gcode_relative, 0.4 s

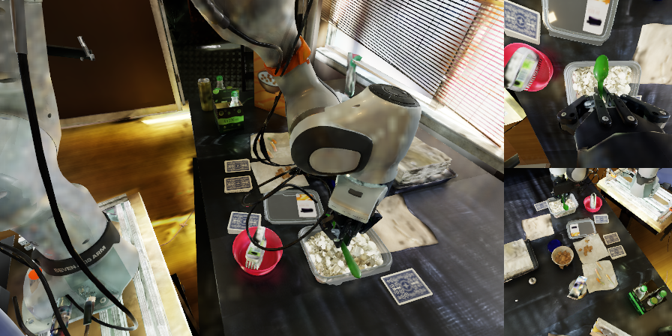R 472 -249 86, -1 0 -100, 93 -36 -1, 16. Camera 143 -413 572, 40 65 -65, 84 -54 -2

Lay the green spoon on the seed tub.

G91 G1 X1.2 Y5.6 Z10.0 A0.0 B0.0 C0.0 S33.5
